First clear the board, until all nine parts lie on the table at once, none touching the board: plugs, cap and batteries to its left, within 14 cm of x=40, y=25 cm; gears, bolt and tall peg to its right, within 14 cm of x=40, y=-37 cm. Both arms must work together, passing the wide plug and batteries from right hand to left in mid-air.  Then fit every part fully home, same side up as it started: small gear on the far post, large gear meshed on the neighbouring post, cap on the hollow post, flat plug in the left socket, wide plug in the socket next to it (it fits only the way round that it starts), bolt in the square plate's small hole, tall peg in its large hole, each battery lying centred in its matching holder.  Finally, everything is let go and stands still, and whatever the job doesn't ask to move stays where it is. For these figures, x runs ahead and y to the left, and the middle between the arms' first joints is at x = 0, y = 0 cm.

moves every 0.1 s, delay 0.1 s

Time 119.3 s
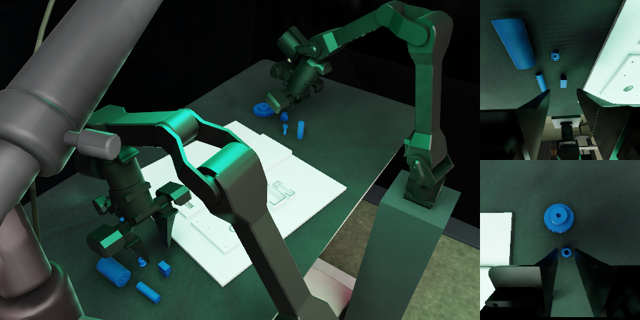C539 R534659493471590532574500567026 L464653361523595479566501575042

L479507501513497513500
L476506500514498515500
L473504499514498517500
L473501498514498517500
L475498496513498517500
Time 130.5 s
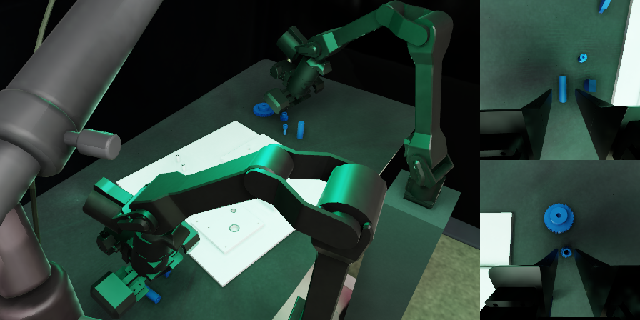C539 R534659493471590532574500567026 L461659349475595518560500580033

L500510500
L500509500
L500510500
L501509500
L501506500
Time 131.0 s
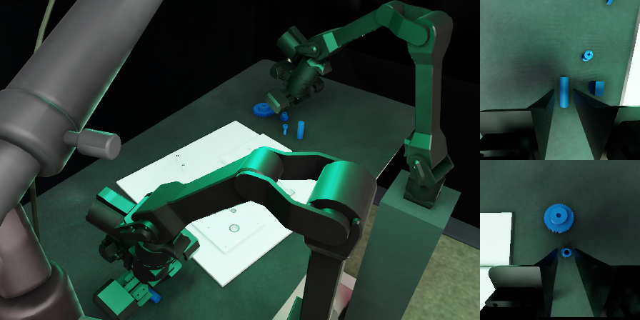C539 R534659493471590532574500567026 L461664349475595518559500581028

L500505500
L500504499500500499473
L501502499500500499473
L500500500500500500487
L501500500500500500490
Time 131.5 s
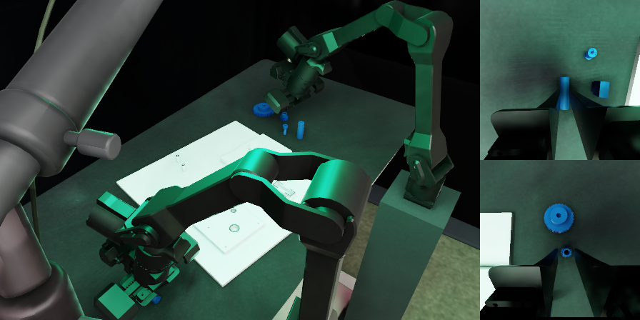C539 R534659493471590532574500567026 L461665349475595518559500581011

L501500500500500500490
L501501500500501500490
L500495500
L500488500
L500484500
L500484500
L500485500
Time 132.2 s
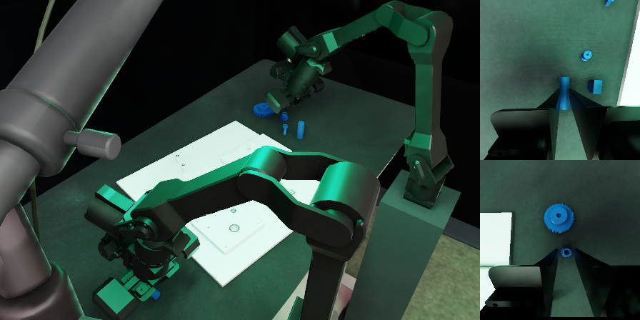C539 R534659493471590532574500567026 L461661349475595518559500581011

L499487500
L500493500
L500498501
hold
hold
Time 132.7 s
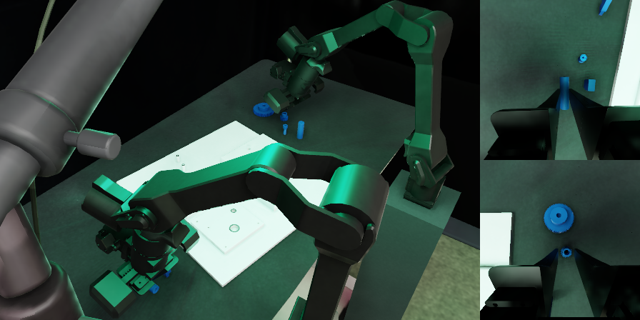C539 R534659493471590532574500567026 L461657349475595518559500581011

L500499503
L502499511
L505498524500501499490
L510497535500502498490
L515497545500503498490
L522497553499503498490
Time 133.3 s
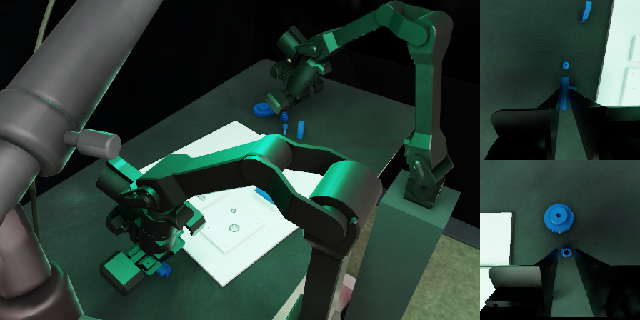C539 R534659493471590532574500567026 L464656360477596518561499579011

L530496558499503499490
L538496561500503499490
L546496562500504500490
L554497560500504500490
L560497555500504500490
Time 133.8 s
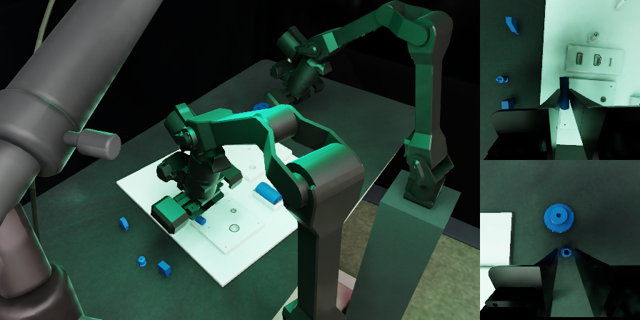C539 R534659493471590532574500567026 L482655389480596518566500575011

L565498549501504500490
L566498542502504501490
L564499534502503501490
L559499526501502501490
L550499519501502500490
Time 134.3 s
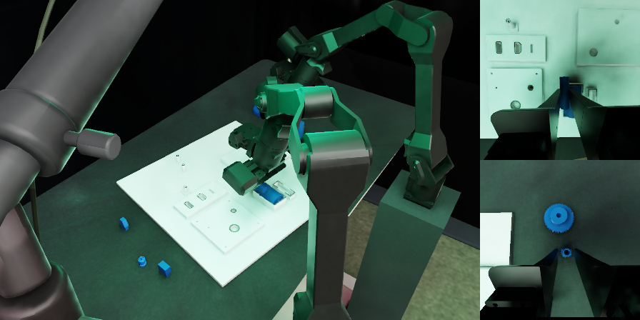C539 R534659493471590532574500567026 L514654410479596521571500570011

L538499512
L522499507501501500490
L508500502
hold
hold
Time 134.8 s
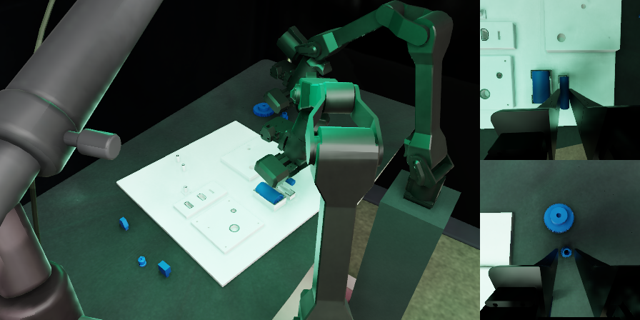C539 R534659493471590532574500567026 L527654414479595522572500569011

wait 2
L500506500
L500512500501500501490
L500514500
L501513500
L500508500
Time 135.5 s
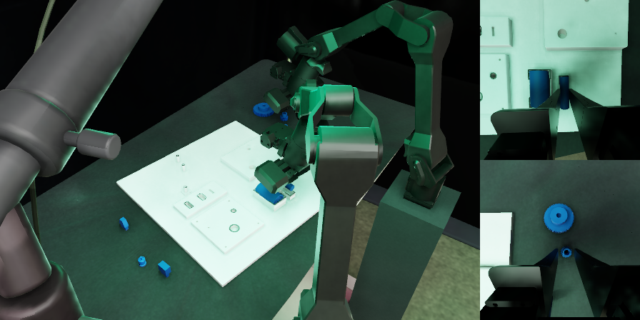C539 R534659493471590532574500567026 L527658414478595523572500569011

L500505500
L500504500
L500505500
L500506501
L500504501501500501514
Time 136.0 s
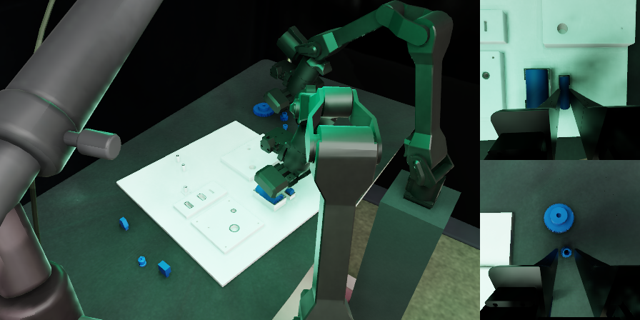C539 R534659493471590532574500567026 L527661414478595523572500569011

L500501500501500501508
L501501499500500500507
L500500500499500500495
hold
hold
